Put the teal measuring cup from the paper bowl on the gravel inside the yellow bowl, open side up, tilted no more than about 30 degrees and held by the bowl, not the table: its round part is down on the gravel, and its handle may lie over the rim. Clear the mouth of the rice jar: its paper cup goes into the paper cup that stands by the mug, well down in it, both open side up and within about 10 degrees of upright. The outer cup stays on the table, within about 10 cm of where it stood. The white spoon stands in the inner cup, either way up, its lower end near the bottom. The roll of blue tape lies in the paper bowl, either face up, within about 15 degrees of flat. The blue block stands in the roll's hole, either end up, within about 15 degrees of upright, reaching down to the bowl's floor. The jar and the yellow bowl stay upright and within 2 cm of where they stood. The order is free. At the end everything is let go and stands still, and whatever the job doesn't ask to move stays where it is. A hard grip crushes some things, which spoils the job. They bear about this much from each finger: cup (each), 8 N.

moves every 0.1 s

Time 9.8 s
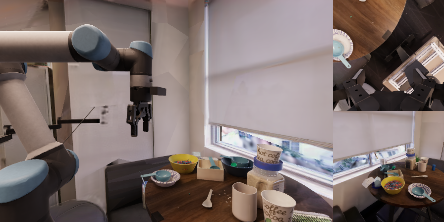C503 R475530389497600501470500405085

R500504506500498500465
R499508512500497500465
R498518528500492500465
R496528542500488500490
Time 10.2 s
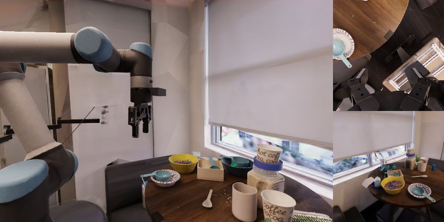C503 R475531392498600501473500404068

R494540560500483499474
R493549574500479499490
R491555583500476499500
R490559589500474499500
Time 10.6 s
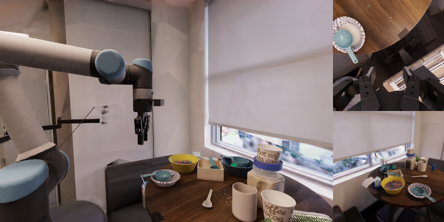C503 R475541408499600501489501401050

R489561591500473499500
R489562592499473499500
R489559587499475499500
R490556581499477500500
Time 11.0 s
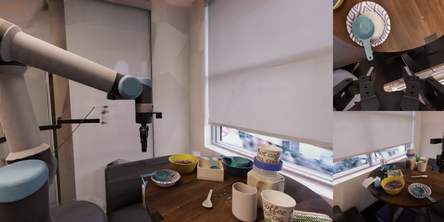C503 R473555430500600501511501401050

R491545565499481500500
R493535550500485500500
R495523533500490500500
R497514519500494500500
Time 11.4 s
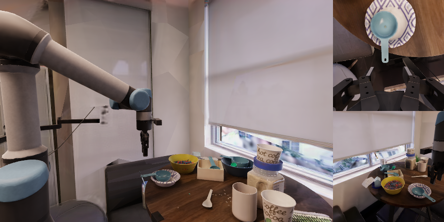C503 R471564443500600500524500403050

R498508510500497500500
R498505505
R499503502
R499502501
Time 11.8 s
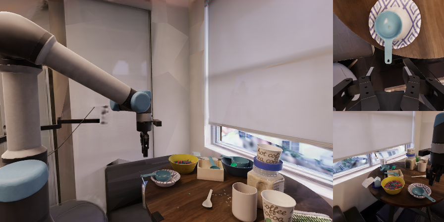C503 R471565445500600500526500403050

hold
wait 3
R499505499
R499510499
R498524499
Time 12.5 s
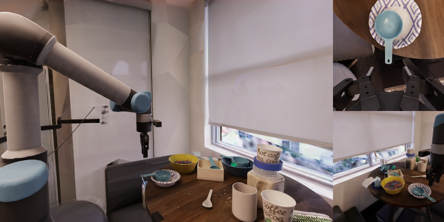C503 R471566445500600500526500404050

R498537500
R497550500
R496559500500501500500
R496560500
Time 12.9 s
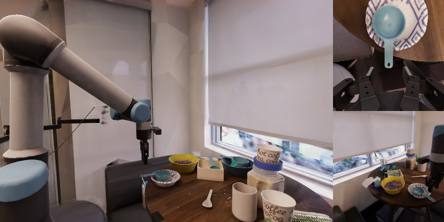C503 R470577445500600500526500403050

R496558500
R497549500
R498540500
R499530499
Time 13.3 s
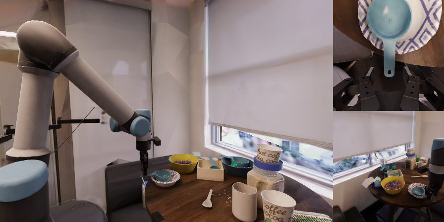C503 R470588445500600500526500403050

R499522499
R499514499
R499508499
R499504499499501500460
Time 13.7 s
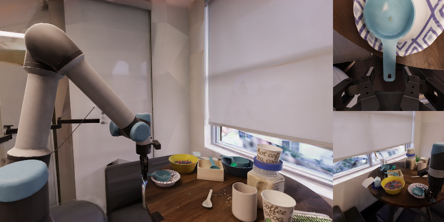C503 R470593445500600500526500403050

R499502500499501500460
R499501500500500500460
hold
R500500500500500500460
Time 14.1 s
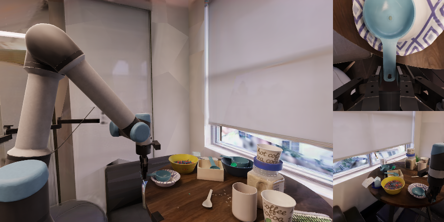C503 R470593445500600500525500403023

R500500500500500500474
R500500500500500500479
R500500500500500500479
R500494500500500500479
R500489500
R500475500
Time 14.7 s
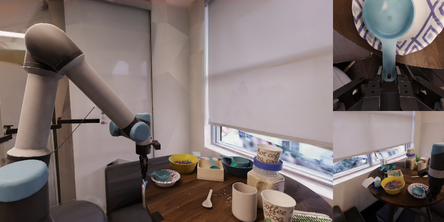C503 R469593445500600500525500403021

R501461500
R506451506
R510444512500501500490
R520449525500503500490
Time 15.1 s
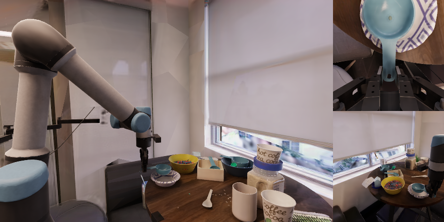C503 R470583446500600500525500403021

R528456537500504500490
R538466550500506500490
R545476560501507499490
R549483566501507499490
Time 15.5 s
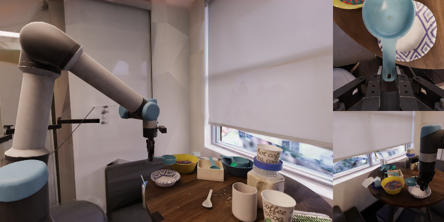C503 R478574457500600500521500402021

R552487570500508499490
R550490568500507500490
R547492564500507500490
R538494552500505500490
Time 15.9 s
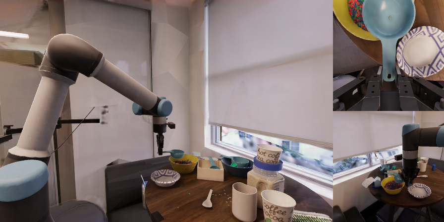C503 R490572473500600500515500401021

R530495540500504500490
R519496527
R511497516
R506498509
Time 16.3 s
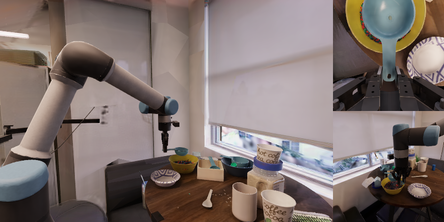C503 R496571480500600500512500401021

R503499505
R502499503
R501499502
hold
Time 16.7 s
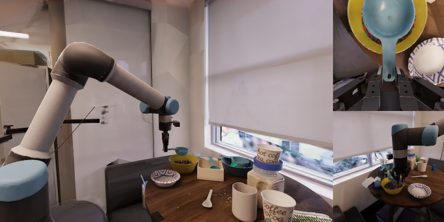C503 R496571481500600500512500401021

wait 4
R500504500
R500508500
R501517500
R501526501
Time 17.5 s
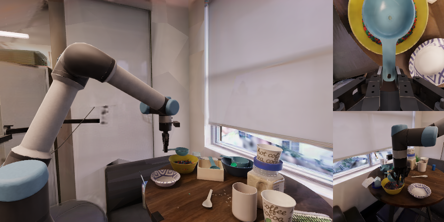C503 R497572482500600500512500401021

R501532501
R501535501
R501532500
R500528500
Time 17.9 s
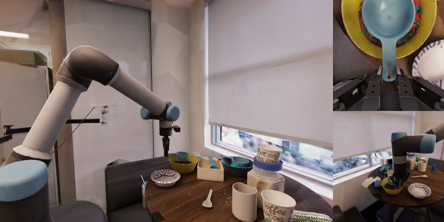C503 R497579482500600500512500401021

R500521499
R499516499
R499511499
R499507499
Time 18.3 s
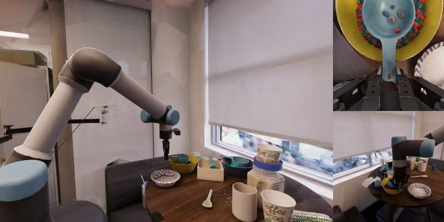C503 R497583482500600500512500401021

R499504499500500500527
R499503499500500500527
R499502499500500500527
R499501499500500500527
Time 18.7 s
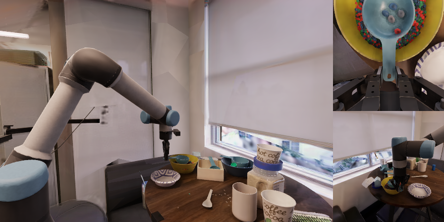C503 R497584482500600500512500401022

R500501499500500500526
R500500500500500500511
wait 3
R500493500
R500488500
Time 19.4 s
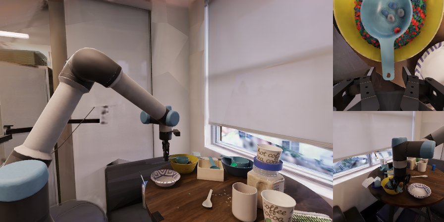C503 R497584482500600500512500401048

R503473497
R505460495500501498500
R515449482501501495537
R525443471501501492537
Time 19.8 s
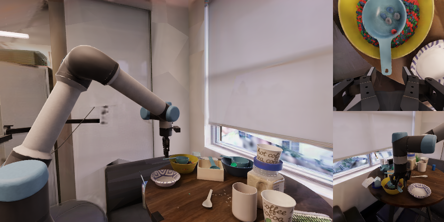C503 R498577480501600500512499401048

R538444453501502488537
R549448438501503485537
R556453426501503482528
R561456419501503481513
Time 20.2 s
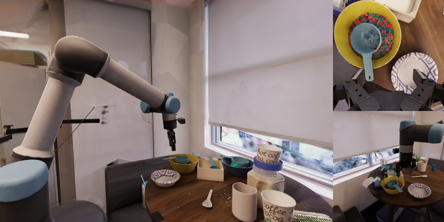C503 R507567470510600500510499401085

R563458416501503480500
R564458414501504479500
R564458413501504479500
R564458413501504479500
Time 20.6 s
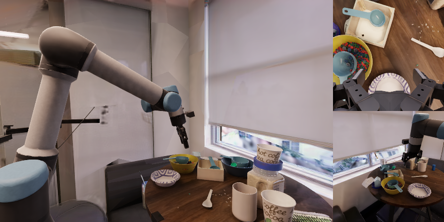C503 R524556447528596501507499400085

R564458412501504479500
R564459412501504479500
R564459412501503479500
R564459412501503479500
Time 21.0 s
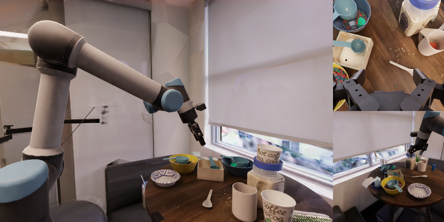C503 R540547427544590501504499400085

R560461417501503480500
R556463422501503482500
R544469437501503485500
R534475451500502488500
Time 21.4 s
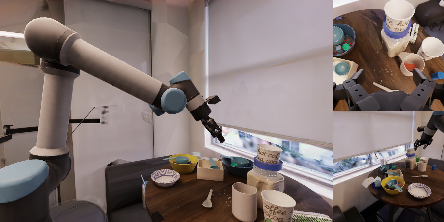C503 R554539409557582501501500400085

R522482467500502492500
R513488480500501495500
R507492489
R503495494
